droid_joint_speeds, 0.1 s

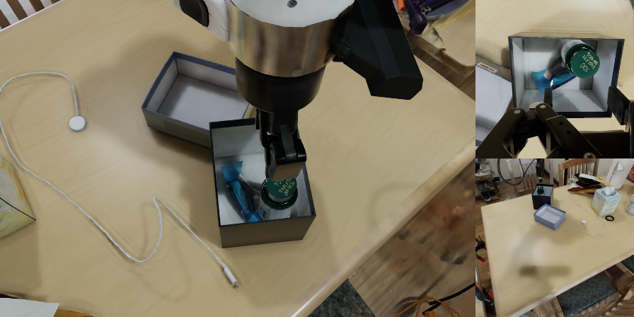R joints 46 33 -30 -91 20 120 46, 643 261 176, 0 3 -100, 56 83 2, 60. Camera 819 393 567, -31 -33 -89, -73 68 1

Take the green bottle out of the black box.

[-0.01, 0.03, 0.02, 0.09, 0.03, -0.09, 0.06, 0.31]
